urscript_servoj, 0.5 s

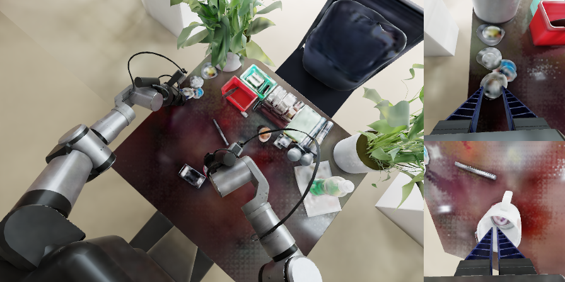R joints -70 -17 71 -73 -66 63 -20, 354 95 78, 9 29 -95, 0 -96 -29, 10. L joints -34 38 -14 -42 60 32 113, 530 416 14, 63 -4 -77, -6 -100 0, 43. Camera 278 38 932, 17 14 -97, 65 -76 0
servoj([-1.2305, -0.2975, 1.2447, -1.2684, -1.1487, 1.0941, -0.3449]) # right
rq_move(230) # right
servoj([-0.5931, 0.6684, -0.2484, -0.7356, 1.0557, 0.5532, 1.9688]) # left
rq_move(150) # left

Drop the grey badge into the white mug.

servoj([-1.2679, -0.3976, 1.2074, -1.4472, -1.1744, 1.1771, -0.2721]) # right
rq_move(233) # right
servoj([-0.5261, 0.7462, -0.2452, -0.9685, 0.9523, 0.6458, 1.7767]) # left
rq_move(182) # left
